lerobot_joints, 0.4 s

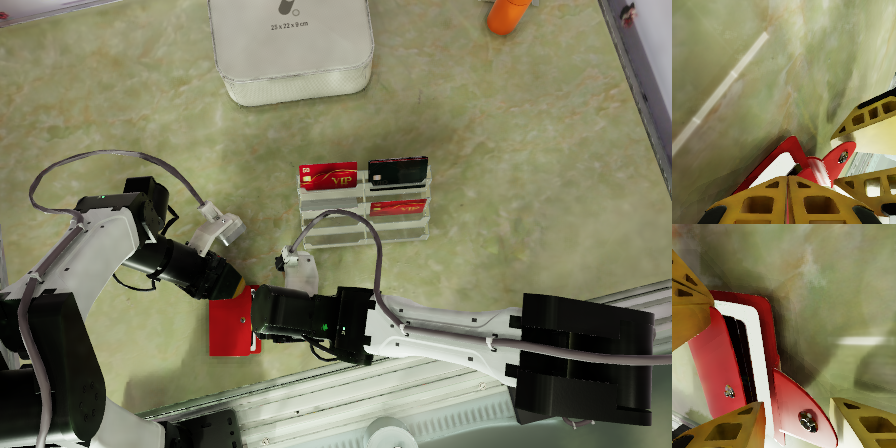R joints 68 111 61 -7 -5 82, 151 117 25, 11 53 -84, -17 -82 -54, 31. L joints -10 113 60 -61 41 40, 212 160 29, -42 -59 -69, -44 -53 73, 0. Camera 144 17 808, 16 -4 -99, -23 -97 0
{"right_j1.pos": 68.5, "right_j2.pos": 111.4, "right_j3.pos": 61.4, "right_j4.pos": -7.4, "right_j5.pos": -4.9, "right_j6.pos": 81.7, "right_grip.pos": 33, "left_j1.pos": -10.5, "left_j2.pos": 113.1, "left_j3.pos": 59.6, "left_j4.pos": -61.4, "left_j5.pos": 40.9, "left_j6.pos": 39.8, "left_grip.pos": 0}

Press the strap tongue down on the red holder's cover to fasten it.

{"right_j1.pos": 68.8, "right_j2.pos": 110.8, "right_j3.pos": 69.3, "right_j4.pos": -14.8, "right_j5.pos": -5.1, "right_j6.pos": 81.9, "right_grip.pos": 35, "left_j1.pos": -10.0, "left_j2.pos": 115.1, "left_j3.pos": 59.0, "left_j4.pos": -58.4, "left_j5.pos": 33.9, "left_j6.pos": 40.3, "left_grip.pos": 0}
